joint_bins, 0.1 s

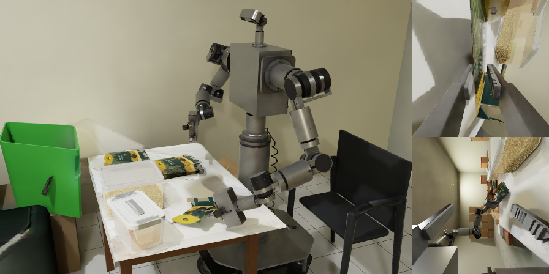R joints 109 -56 9 97 44 22 -106, 308 -120 220, 43 90 -1, -1 0 -100, 78. L joints -79 -68 95 -86 -88 47 -4, 398 382 49, 54 -69 -48, 30 -37 88, 17. Camera 905 1739 908, -32 -88 -34, -94 34 0

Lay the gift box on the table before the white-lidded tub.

128 128 128 128 128 128 128 252 127 132 138 121 148 123 104 79
